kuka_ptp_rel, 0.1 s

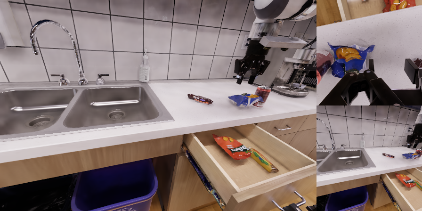R joints 12 11 -18 -118 2 129 -2, 582 -59 330, 3 -3 -100, 13 99 -2, 51. Camera 146 456 462, 86 -25 -44, -25 -97 6

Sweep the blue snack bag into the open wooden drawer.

PTP_REL {A1 -0.90, A2 1.69, A3 -0.28, A4 2.33, A5 0.75, A6 -0.73, A7 -0.16}
GRIP(51.7)
